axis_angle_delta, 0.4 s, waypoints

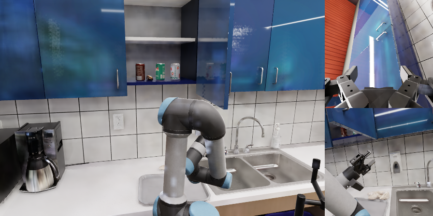R 337 -191 439, 45 -72 53, 79 4 -62, 79. Camera -686 313 784, 95 -20 -22, -21 -98 0

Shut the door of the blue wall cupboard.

position: -2.8 -2.1 11.1; rotation: -0.78 -0.63 0.02 26.1; gripper: 7.9
